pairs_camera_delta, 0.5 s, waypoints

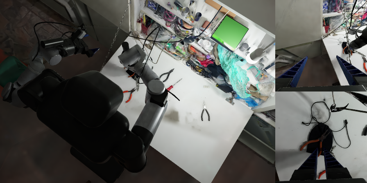R -18 -129 1310, 7 13 99, 88 45 -12, 21. L -256 -286 1169, 63 -37 68, 62 76 -17, 103. Camera 1276, 0 -22 -98

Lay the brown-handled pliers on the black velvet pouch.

R: position x=-2 y=-9 z=-55 rotation rx=+0.2 ry=+0.1 rz=+0.1 grip=+39
